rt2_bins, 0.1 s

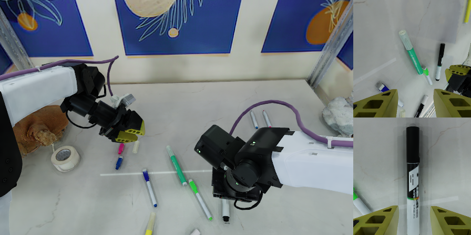R 260 -102 48, 24 -5 -97, -18 -98 1, 30. L 403 131 107, -10 -74 -67, -8 -66 74, 33. Camera 40 38 560, 68 -3 -73, -4 -100 0

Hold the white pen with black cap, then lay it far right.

0 127 128 122 128 128 128 172 128 128 128 128 128 128 163
